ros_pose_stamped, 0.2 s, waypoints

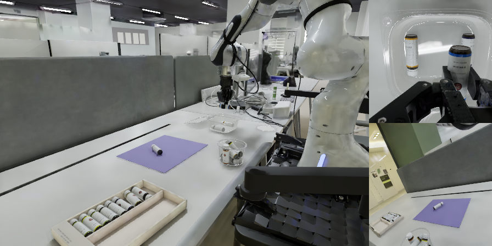R 496 -436 138, 0 2 -100, 16 99 2, 23. Camera 20 758 417, 50 -82 -28, -85 -52 0
pose: {position: {x: 0.4963, y: -0.4357, z: 0.1379}, orientation: {x: 0.080, y: 0.997, z: 0.008, w: 0.002}}
gripper: {position: 0.0233}

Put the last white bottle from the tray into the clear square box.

pose: {position: {x: 0.4988, y: -0.4422, z: 0.1361}, orientation: {x: 0.075, y: 0.997, z: 0.004, w: 0.001}}
gripper: {position: 0.0000}
